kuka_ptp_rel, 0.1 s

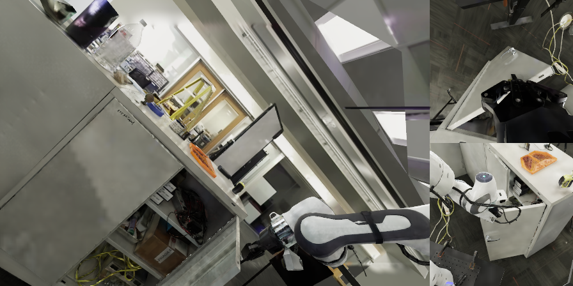R joints -9 -1 -12 -152 1 158 -12, 422 -157 -61, 10 -3 -99, 18 98 -1, 0. Camera 359 524 189, 60 -80 -6, -52 -44 73

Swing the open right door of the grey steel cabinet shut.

PTP_REL {A1 0.36, A2 0.69, A3 0.35, A4 0.55, A5 -0.44, A6 0.64, A7 1.32}
